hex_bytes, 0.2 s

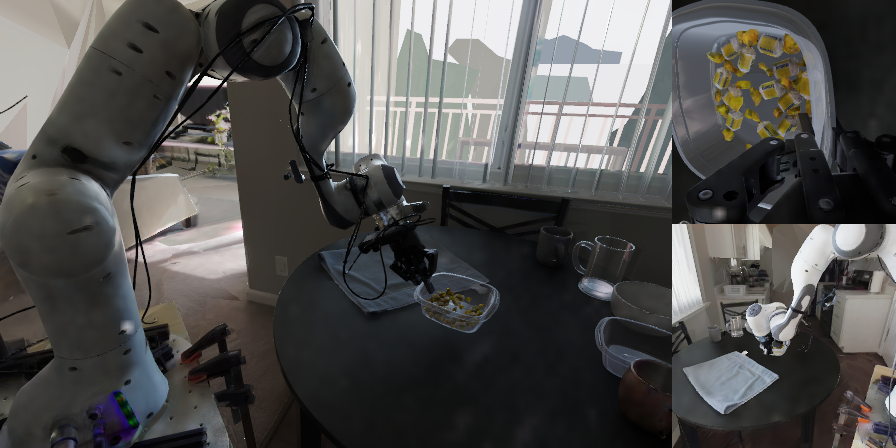R 223 482 734, 44 83 -34, -66 56 50, 16. Camera 570, 0 39 92, 100 -1 0

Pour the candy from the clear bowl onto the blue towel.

7F28097DD800800800FF5
